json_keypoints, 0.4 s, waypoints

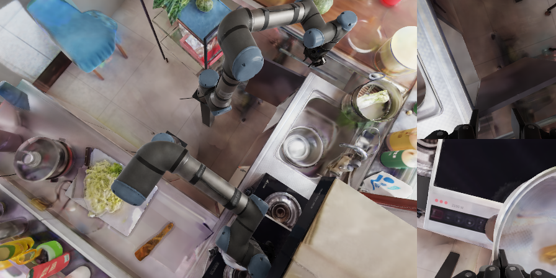R 593 -364 904, 0 0 -100, 32 -95 0, 4. L 410 610 887, 0 0 -100, -94 34 0, 40. Camera 281 -199 1888, -9 13 -99, 83 56 0
{"right": {"points": [592.6, -363.9, 1024.5, 588.9, -352.4, 904.5, 596.4, -374.9, 904.5]}, "left": {"points": [410.9, 610.2, 1007.1, 382.3, 619.8, 887.2, 438.4, 599.4, 887.1]}}

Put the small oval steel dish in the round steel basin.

{"right": {"points": [661.9, -171.7, 1006.9, 656.5, -162.8, 886.9, 666.3, -180.3, 886.8]}, "left": {"points": [410.8, 609.8, 1007.0, 382.2, 619.7, 887.1, 438.4, 599.2, 886.9]}}
